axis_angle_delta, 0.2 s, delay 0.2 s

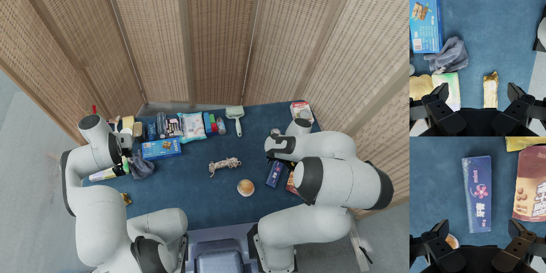R 320 -312 102, -19 10 -98, -51 -86 1, 85. L 280 411 298, -1 -1 -100, -99 -17 1, 85. Camera -147 45 1253, 50 1 -87, -3 -100 -3

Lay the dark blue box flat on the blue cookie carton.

right position: 0.3 -0.4 -3.3; rotation: 0.22 0.20 0.96 3.2
left position: -1.2 2.1 -0.8; rotation: 0.70 -0.66 0.26 0.8
